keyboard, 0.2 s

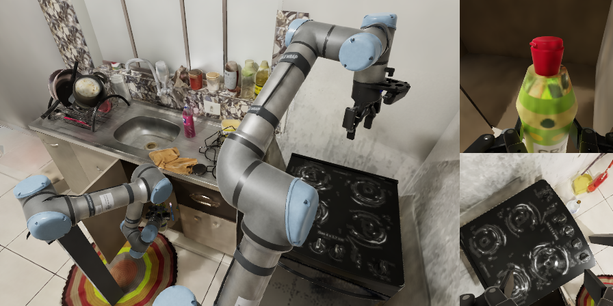R 391 486 640, 11 98 -14, -80 0 -60, 87. L -427 1347 984, -6 53 85, 99 13 -1, 58. Camera 1628, 0 66 75, 100 0 0

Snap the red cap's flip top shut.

L> a29 f18 w20 i2 q2 x40
